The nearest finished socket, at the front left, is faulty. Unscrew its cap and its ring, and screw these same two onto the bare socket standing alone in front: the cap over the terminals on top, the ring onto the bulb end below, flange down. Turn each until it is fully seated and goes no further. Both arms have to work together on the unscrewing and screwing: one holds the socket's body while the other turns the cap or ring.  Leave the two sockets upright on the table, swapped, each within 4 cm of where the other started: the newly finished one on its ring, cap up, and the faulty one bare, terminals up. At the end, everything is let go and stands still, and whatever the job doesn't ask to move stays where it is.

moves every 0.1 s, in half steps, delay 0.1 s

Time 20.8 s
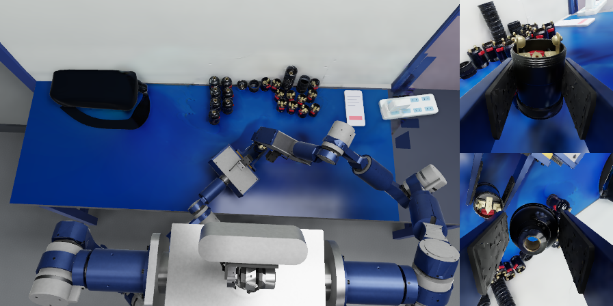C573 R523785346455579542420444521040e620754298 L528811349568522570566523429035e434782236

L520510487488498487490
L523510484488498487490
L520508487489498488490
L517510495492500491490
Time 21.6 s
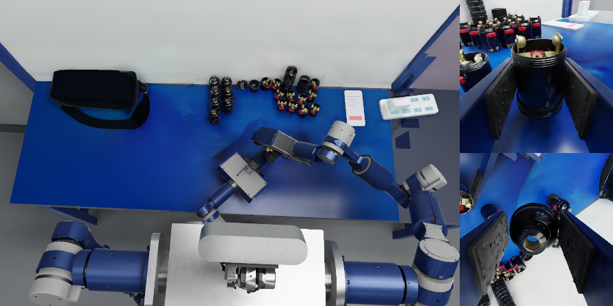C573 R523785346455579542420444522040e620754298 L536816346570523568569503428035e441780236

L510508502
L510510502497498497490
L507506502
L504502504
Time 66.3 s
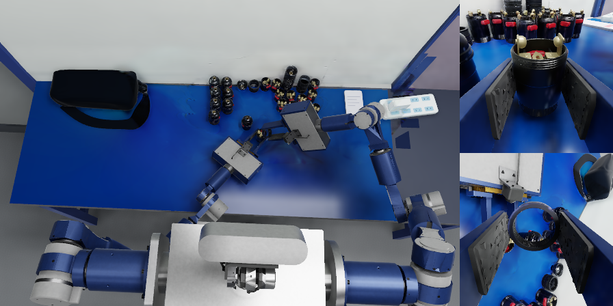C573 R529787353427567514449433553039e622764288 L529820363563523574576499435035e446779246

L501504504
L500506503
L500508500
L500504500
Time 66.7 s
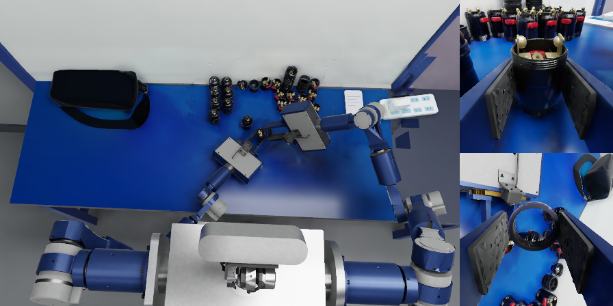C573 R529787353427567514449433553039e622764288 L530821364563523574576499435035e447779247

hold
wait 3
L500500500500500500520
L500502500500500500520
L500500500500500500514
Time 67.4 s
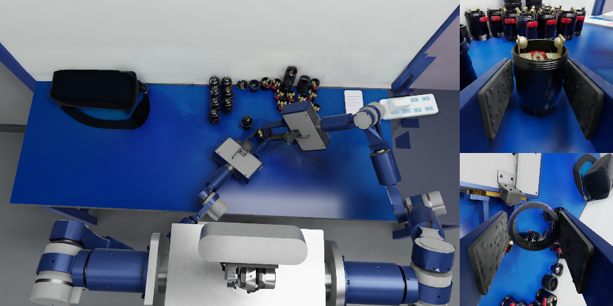C573 R529787353427567514449433553039e622764288 L530822364563523574576499435047e447779247

hold
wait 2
L492498491
L484496482
L483496478
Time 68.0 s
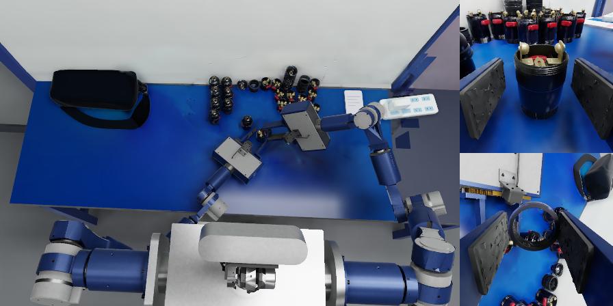C573 R529787353427567514449433553039e622764288 L529820363563522574576500435054e447779246

L483496478
L487498482
L482498489
L476496492
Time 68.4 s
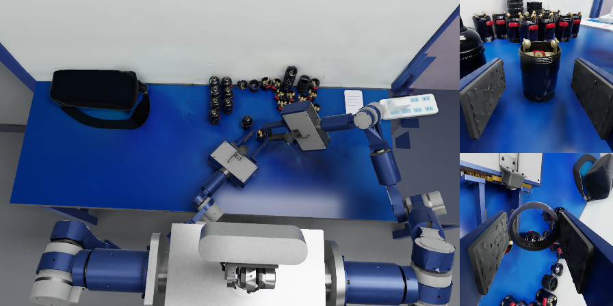C573 R529787353427567514449433553039e622764288 L526819360563522574576499435054e442780242

L474496492
L474496492
L474496492499502501500
L479496495
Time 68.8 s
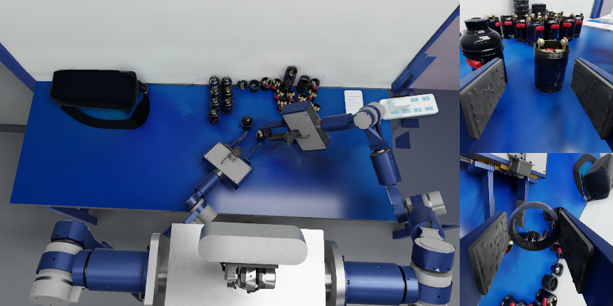C573 R529787353427567514449433553039e622764288 L520818358564522574576499435054e436782240

L477498499
L476498503
L476496503
L477498502
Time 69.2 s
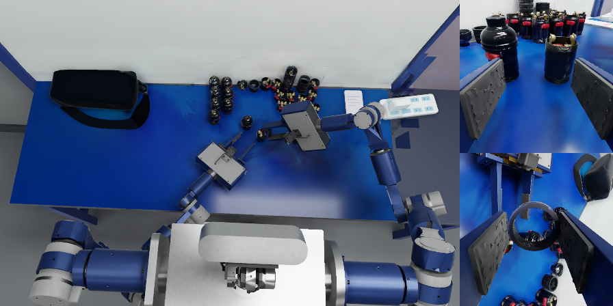C573 R529787353427567514449433553039e622764288 L515818358564523573576499434054e429784240

L479498503500502500500
L481498503e467506511
L484498503
L486498502
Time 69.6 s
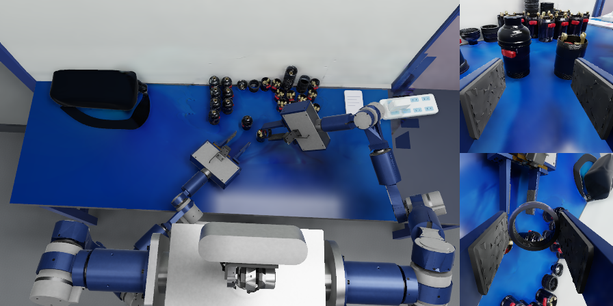C573 R529787353427567514449433553039e622764288 L511818358564523573575499434054e424785241

L486498502
L490498501499502501500
L494500505
L497500508
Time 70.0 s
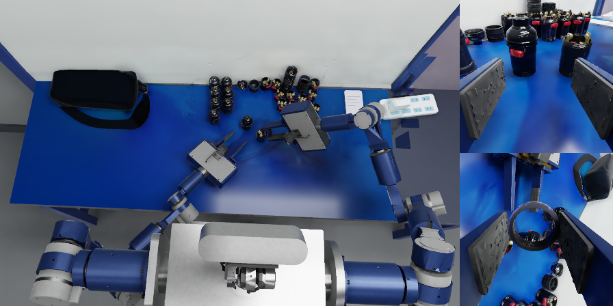C573 R529787353427567514449433553039e622764288 L509817359565524572575499433054e420785242

L498500510
L497502508
L497500508
L498500507
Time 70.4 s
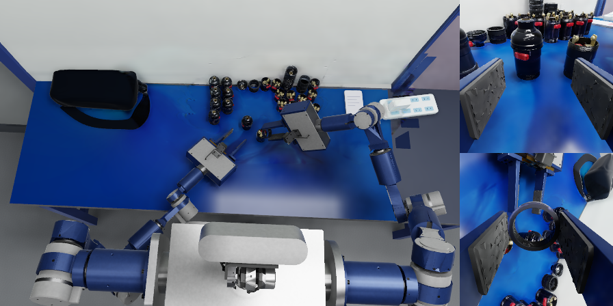C573 R529787353427567514449433553039e622764288 L508817361565524572574499433054e419786245

L500500508
L498500510
L497500508
L497500508
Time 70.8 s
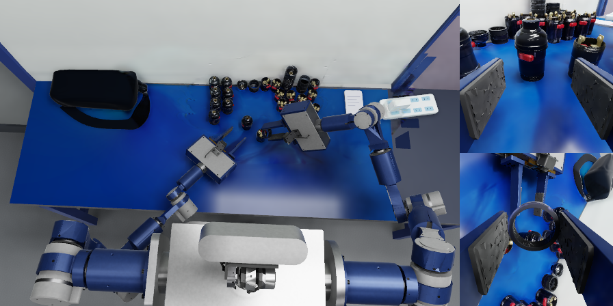C573 R529787353427567514449433553039e622764288 L508817362565524572574499433054e419786246

L498502507
L500502508
L498500507
hold
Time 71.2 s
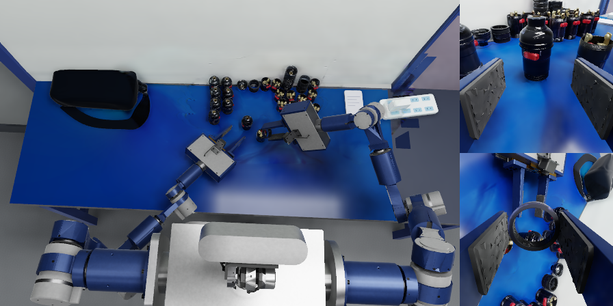C573 R529787353427567514449433553039e622764288 L507818364565524572574499433054e419786248

hold
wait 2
R500500500513488496490 L508502509
R500500500524478494490 L515506516
R500500500526476496490 L516506518
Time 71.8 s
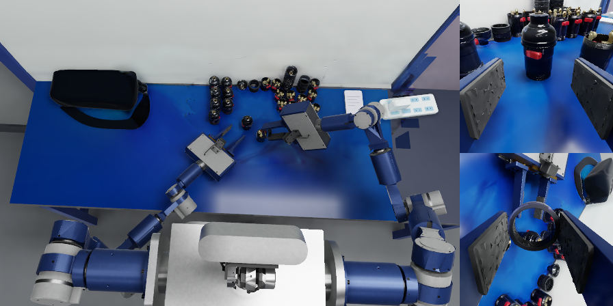C573 R529787353427567514445431546039e622764288 L508819365565525572574499433054e419786249

R500500500521478497490 L515504516
R500500500520482495490 L512502516
R501500501519484497490 L511502515
R501500501514486498490 L509502510
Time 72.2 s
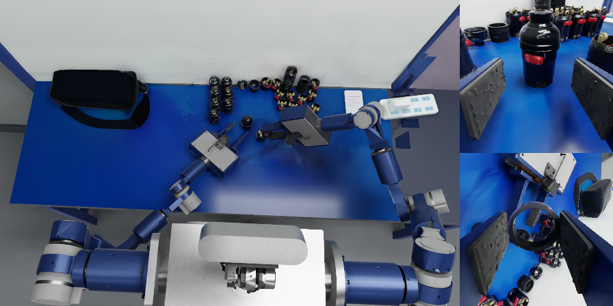C573 R529787352427567514437426525039e623763288 L511820368565525572574499433054e423785252

R500500500517484498490 L509502510
R500500500523480495490 L509502510
R501500499522480494490 L508502509
R500500500519482497490 L508502509
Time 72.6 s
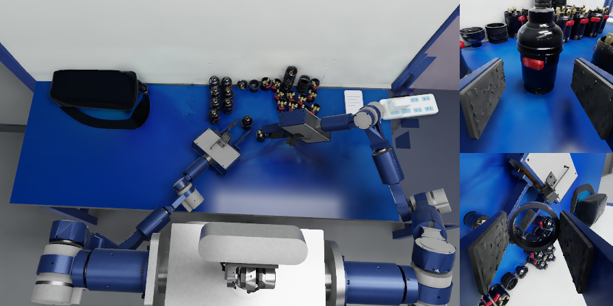C573 R529787352427567514433426505039e624762289 L512820370565525572574499433054e425785254

R500500500517484498490 L505500509
R500500500516486497490 L505500509
R500500500516486497490 L505502506
R500500500514486498490 L505502506
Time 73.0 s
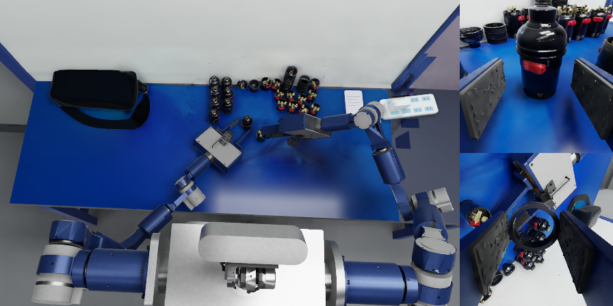C573 R529787352427567513432428487039e625761289 L514821372565525572574499433054e427784256

R501500501507494499490e517486507 L505502506
Re519484507 L507500507
L507500507
L505500506
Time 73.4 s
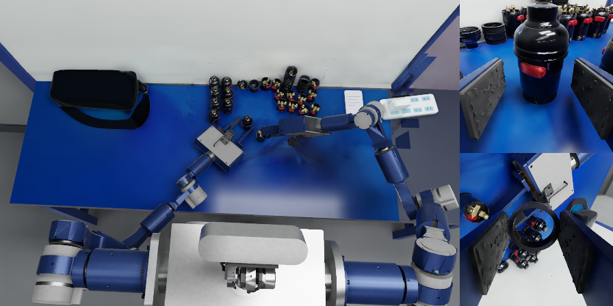C573 R529786352427567514432429481039e628759290 L515821373565525572575499433054e429784257

L505502506
L505502506
Re512488505 L505502506
Re514484506 L504500504
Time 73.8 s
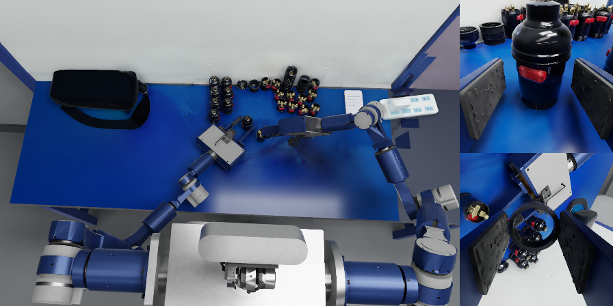C573 R529786352427567514432429481039e628759290 L516822374565525572575499433054e430783258

L500500503500502500460
L499500501500502500460
L499498501501500501467
L500500500500500500467
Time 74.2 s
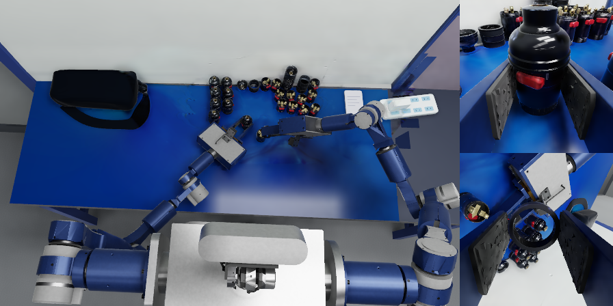C573 R529786353427567514432429481039e630758290 L516821375565524572574499433034e430783260

L500500500500500500467
hold
hold
hold
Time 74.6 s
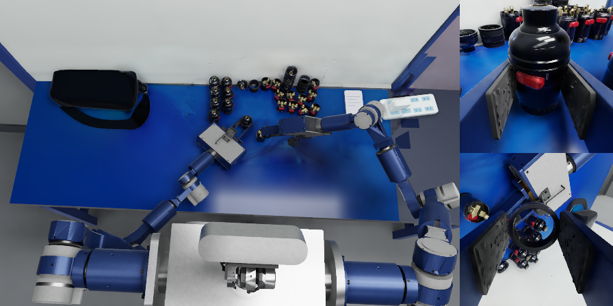C573 R529786352427567514432429481039e630757290 L516821375565524572574499433034e429783259

hold
L495490494
L489482488
R500500500503502500490 L488480487
L491484487
L492482485497500497490
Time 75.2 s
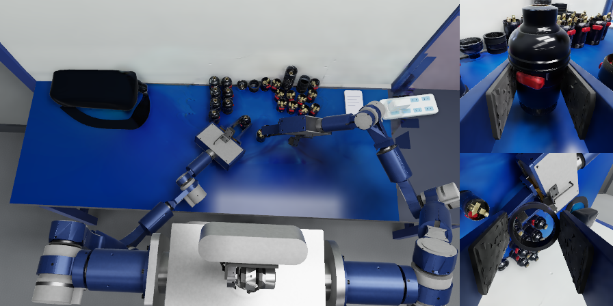C573 R529786353427566515432429481039e630757290 L515817373565524572574500433034e426784258

Re514488504 L491482484495498494490
Re514486504 L491482481495498491490
L491480481495498491490
L494488487495498494490
